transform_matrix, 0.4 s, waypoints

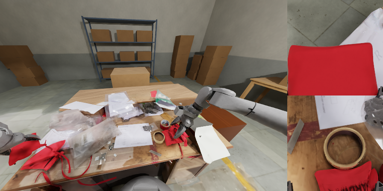R 429 -199 145, 3 38 -93, 100 -8 0, 97. L 335 773 129, 32 35 -88, 75 -66 1, 110. Base. Camera 49 22 679, 85 0 -52, 0 -100 0
right matrix: 0.079 0.996 0.029 0.429 0.923 -0.085 0.376 -0.199 0.377 -0.003 -0.926 0.145; gripper: 0.097
left matrix: 0.575 0.755 0.315 0.335 0.667 -0.656 0.354 0.773 0.474 0.006 -0.880 0.129; gripper: 0.110
base: 0.000 0.000 0.000

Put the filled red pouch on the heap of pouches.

right matrix: 0.080 0.996 0.030 0.429 0.923 -0.085 0.376 -0.199 0.377 -0.002 -0.926 0.145
left matrix: 0.562 0.767 0.311 0.364 0.679 -0.642 0.357 0.794 0.473 0.011 -0.881 0.115; gripper: 0.100
